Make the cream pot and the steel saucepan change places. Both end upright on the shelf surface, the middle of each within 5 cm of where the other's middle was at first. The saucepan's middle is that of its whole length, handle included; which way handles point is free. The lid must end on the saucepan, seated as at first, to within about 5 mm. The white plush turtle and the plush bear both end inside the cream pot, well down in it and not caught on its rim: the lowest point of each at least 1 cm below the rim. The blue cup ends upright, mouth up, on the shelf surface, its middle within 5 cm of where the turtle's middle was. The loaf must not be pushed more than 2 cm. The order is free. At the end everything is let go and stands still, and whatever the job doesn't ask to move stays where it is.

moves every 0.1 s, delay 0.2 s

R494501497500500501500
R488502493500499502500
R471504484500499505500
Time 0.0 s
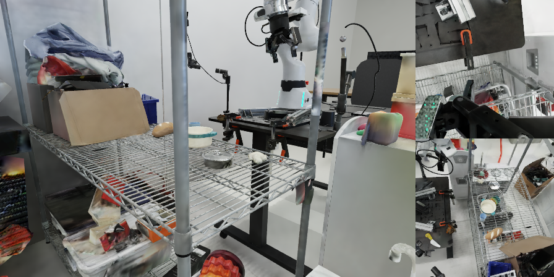C515 R577497520521597492555481418084e627389618

R455506475500498508500
R438509466500497510500
R428512459500497511500
R421514455500497512500
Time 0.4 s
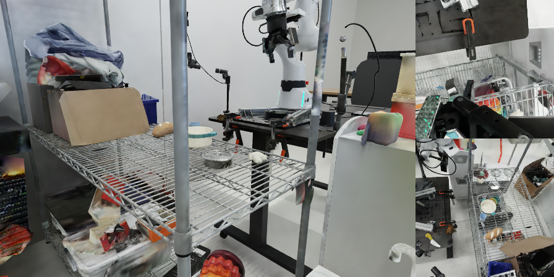C515 R571498517516598491556484419084e624388614

R419515452500496512500
R419515451500496512500
R419515450500496512500
R425513453500496511500
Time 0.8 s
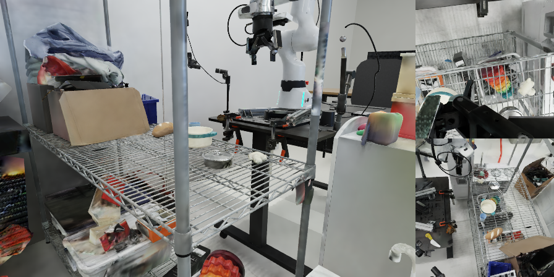C515 R551501507503599490560490420084e613387601

R430512456500497511500
R445509464500499508500
R457506471500500506500
R472502481499501504500
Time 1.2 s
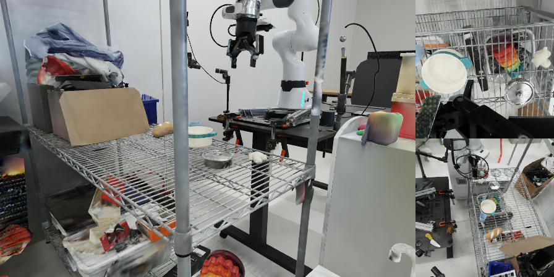C515 R531505496492599491564498423084e601389589

R481499488499501503500
R487497493
R490496496
R491497497
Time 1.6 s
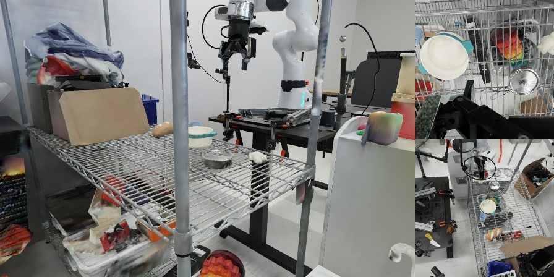C515 R524507491490599490565499424084e595391583

R492497498
R493498498
R495499498
R497500499
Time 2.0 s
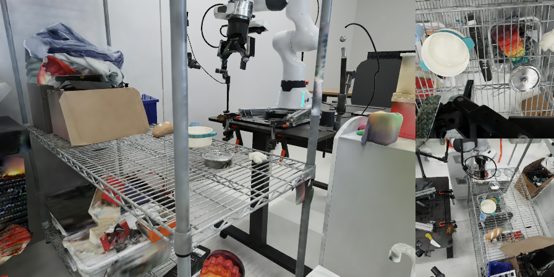C515 R523506490489599490565500424084e595392583

hold
hold
hold
hold
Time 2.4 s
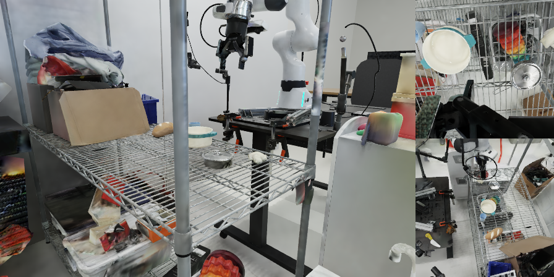C515 R521506490488599490564500423084e594392583

hold
R498506500500501500466
R494512501500502500466
R484527501500506501468
R476541502500509501477
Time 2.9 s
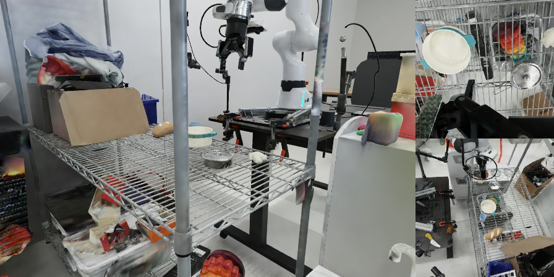C515 R521506490488599490564500423078e594392582

R467557503499512501486
R461567503499514501494
R457573502499516502500
R455574500499516502500
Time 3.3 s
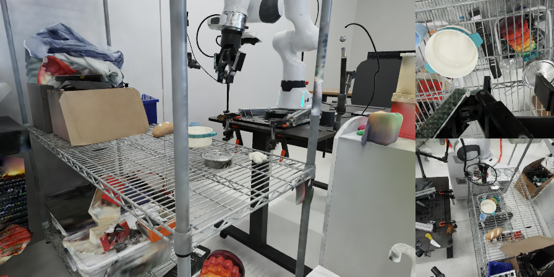C515 R515517491485598490557500418050e588396578

R458569498499515502500
R461563496499514502500
R470547495500511502500
R477533494500508502500
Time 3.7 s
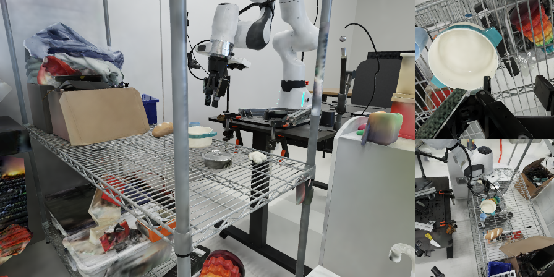C515 R503538493483598492542500409050e576405569

R486517493500505501500
R492506494
R496499496
R499497498
